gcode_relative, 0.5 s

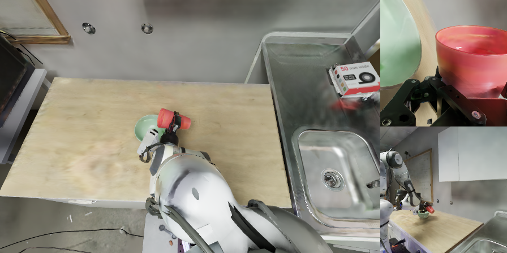R 546 165 134, 96 -3 -28, 23 -46 86, 70. Camera 143 86 855, 45 0 -89, 1 -100 0

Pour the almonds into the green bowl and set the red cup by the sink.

G91 G1 X6.3 Y9.8 Z1.4 A-18.2 B1.8 C4.7 S30.3
